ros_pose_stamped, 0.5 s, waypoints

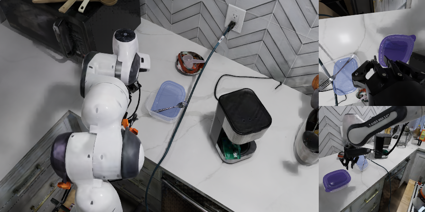R 529 236 100, 5 10 -99, 27 96 11, 34. Camera -156 -248 1237, 49 24 -84, 44 -90 0
pose: {position: {x: 0.5289, y: 0.2362, z: 0.1001}, orientation: {x: 0.139, y: 0.989, z: 0.051, w: 0.017}}
gripper: {position: 0.0338}

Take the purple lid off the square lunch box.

pose: {position: {x: 0.5346, y: 0.2504, z: 0.0526}, orientation: {x: 0.145, y: 0.988, z: 0.044, w: 0.005}}
gripper: {position: 0.0337}
